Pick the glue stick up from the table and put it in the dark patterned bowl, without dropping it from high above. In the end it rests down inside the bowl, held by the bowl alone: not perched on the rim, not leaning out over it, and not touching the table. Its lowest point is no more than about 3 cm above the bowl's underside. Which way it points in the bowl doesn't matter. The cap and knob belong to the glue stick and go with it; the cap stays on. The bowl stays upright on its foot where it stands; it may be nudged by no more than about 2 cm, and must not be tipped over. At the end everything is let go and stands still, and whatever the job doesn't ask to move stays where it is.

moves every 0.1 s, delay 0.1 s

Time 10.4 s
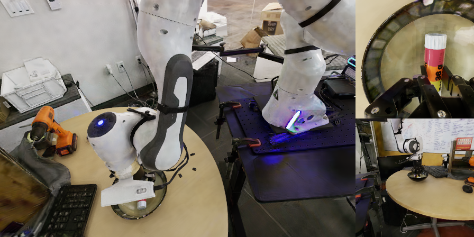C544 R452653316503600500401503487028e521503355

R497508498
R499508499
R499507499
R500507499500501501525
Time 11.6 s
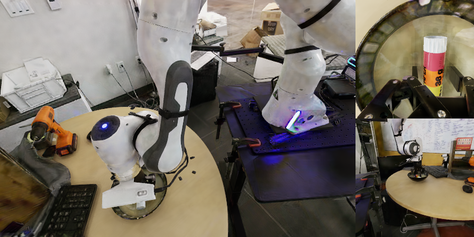C544 R451656316500600499401500487053e519505355

R503497501
R503497501
R503497501
R503482501501500500535
R502468501500500500535
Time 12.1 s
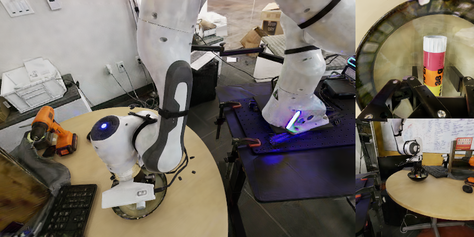C544 R451656316500600500401500487054e520504355

R503445501500500500532
R506427502500501500523
R509425504500501500514
R511430505499501500505
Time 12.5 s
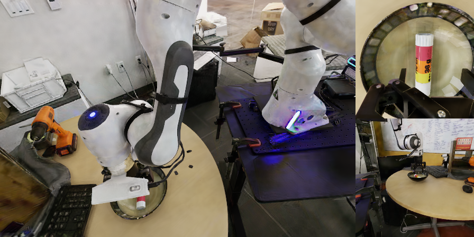C544 R448642315499600501401499487086e524498356

R514454505
R514477504
R513494503
R511503501498501498500
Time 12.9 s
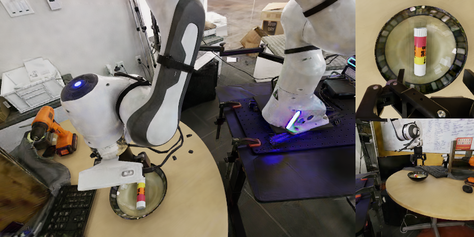C544 R449627316498600502401498487088e531487358

R509504500498501498500
R506503499
R504501499
R502500499
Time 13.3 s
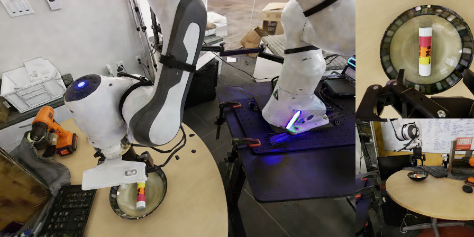C544 R451628317500600502401500488088e531487359

hold
hold
R498499499
hold
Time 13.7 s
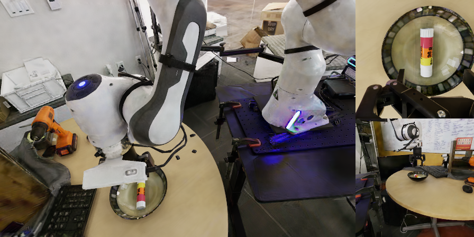C544 R452628316500600501401500489088e531487359

hold
hold
hold
hold
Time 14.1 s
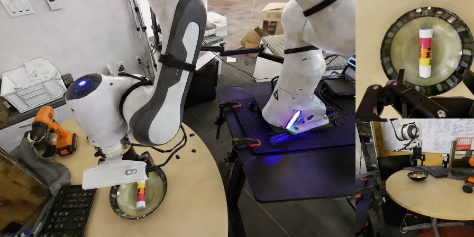C544 R451628316500600500401500488088e531487359

hold
hold
hold
hold
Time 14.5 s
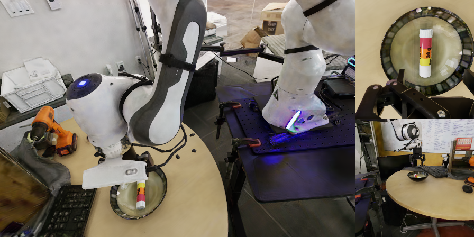C544 R451628316500600500401500488088e531487359

hold
hold
hold
hold
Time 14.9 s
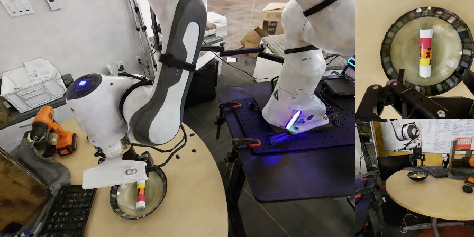C544 R451628316500600500401500488088e531487359

hold
hold
hold
hold
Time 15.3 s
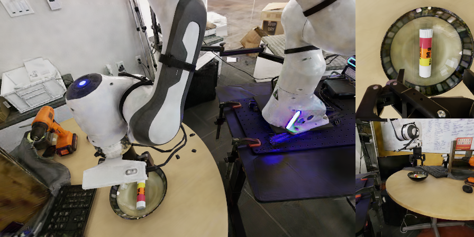C544 R451628316500600500401500488088e531487359

done
